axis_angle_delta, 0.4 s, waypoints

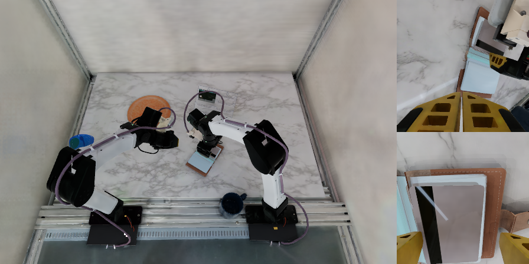R 292 -75 27, 12 -9 -99, 83 -53 15, 65. L 268 74 97, 17 -61 -78, -20 -79 58, 0. Camera -173 -10 954, 51 -1 -86, -1 -100 1

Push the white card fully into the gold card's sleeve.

right position: -0.1 -0.1 -0.3; rotation: -0.61 0.72 -0.33 0.8; gripper: 6.6
left rotation: -0.20 -0.96 -0.21 0.1
